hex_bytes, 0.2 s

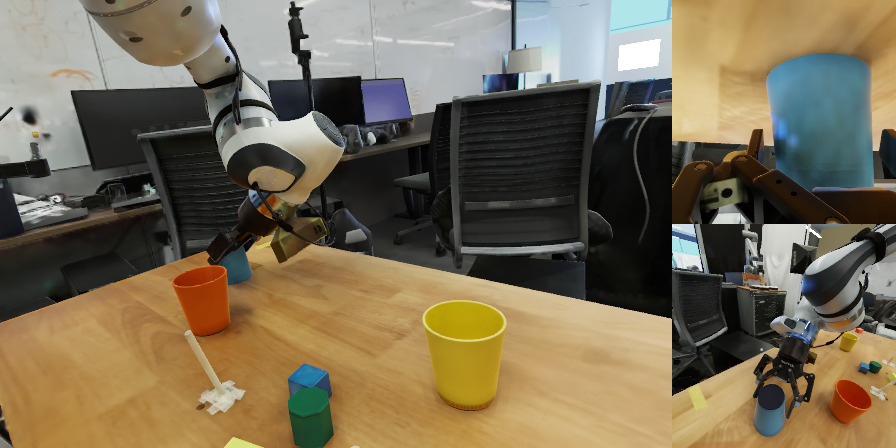R -242 246 734, -67 65 36, -48 0 -88, 84. Camera 291, -3 27 96, 99 12 0

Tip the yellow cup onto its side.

7FB7F97FE80E80580D013
